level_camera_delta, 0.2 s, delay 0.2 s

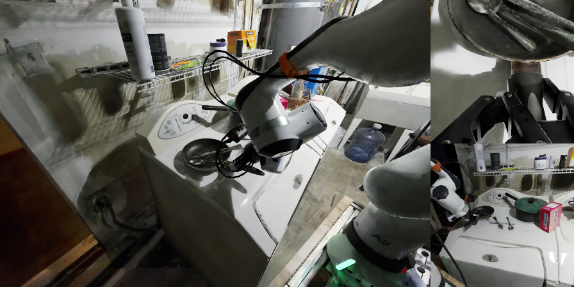R 75 436 473, -48 79 37, 61 0 79, 36. Camera 483, 1 58 81, 100 -2 0

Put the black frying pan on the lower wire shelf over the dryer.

R503411547508499511464
